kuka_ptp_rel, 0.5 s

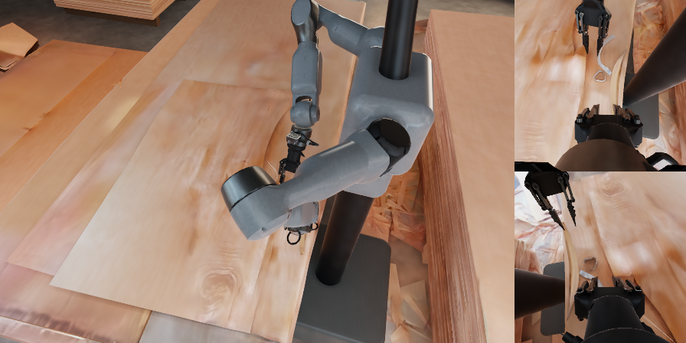R joints 29 54 -109 126 79 -25 18, 240 -8 62, 4 41 -91, 99 -15 -2, 39. L joints 130 37 -33 -135 -52 13 -15, 161 167 76, 7 -41 -91, -98 -18 0, 37. Camera 93 829 1106, 20 -63 -75, -95 -30 0

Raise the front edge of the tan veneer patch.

R: PTP_REL {A1 2.03, A2 12.63, A3 1.00, A4 -9.71, A5 -3.00, A6 2.91, A7 -11.98}
R: GRIP(39.4)
L: PTP_REL {A1 -13.32, A2 -3.76, A3 14.40, A4 1.81, A5 2.79, A6 -6.39, A7 5.00}
L: GRIP(28.0)
